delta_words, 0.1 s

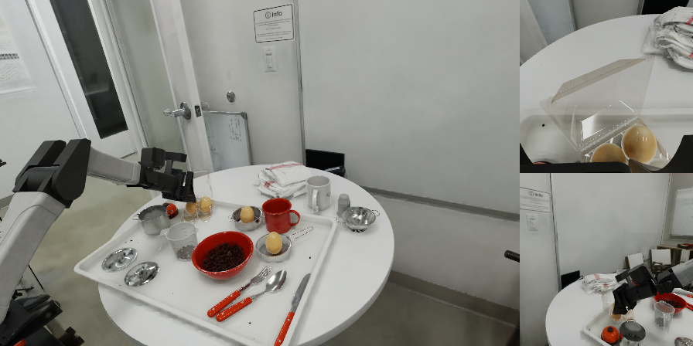R -311 485 860, 35 58 73, 90 1 -43, 53. Camera 560, -5 43 90, 99 12 0

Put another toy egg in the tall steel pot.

R right 5 down 1 away 4 ccw 1 close 1
